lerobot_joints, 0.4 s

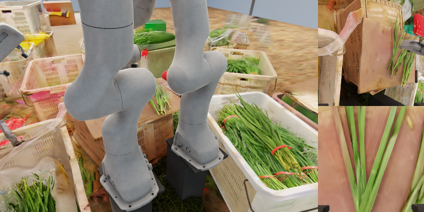R joints 12 19 0 -137 1 156 64, 490 -46 84, 0 1 -100, -13 -99 -1, 78. L joints 3 -8 40 -125 -22 96 88, 366 393 344, 5 -57 -82, 8 -82 57, 78. Camera -476 284 603, 72 -42 -55, -50 -86 0
{"right_j1.pos": 12.0, "right_j2.pos": 18.8, "right_j3.pos": 0.0, "right_j4.pos": -136.8, "right_j5.pos": 0.7, "right_j6.pos": 155.5, "right_j7.pos": 63.6, "right_grip.pos": 100, "left_j1.pos": 2.7, "left_j2.pos": -8.4, "left_j3.pos": 40.4, "left_j4.pos": -124.5, "left_j5.pos": -21.8, "left_j6.pos": 95.5, "left_j7.pos": 88.3, "left_grip.pos": 100}

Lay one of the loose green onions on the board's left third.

{"right_j1.pos": 13.9, "right_j2.pos": 19.4, "right_j3.pos": -0.1, "right_j4.pos": -136.2, "right_j5.pos": 0.5, "right_j6.pos": 155.5, "right_j7.pos": 65.6, "right_grip.pos": 99, "left_j1.pos": 2.7, "left_j2.pos": -8.4, "left_j3.pos": 40.4, "left_j4.pos": -124.5, "left_j5.pos": -21.8, "left_j6.pos": 95.5, "left_j7.pos": 88.3, "left_grip.pos": 100}
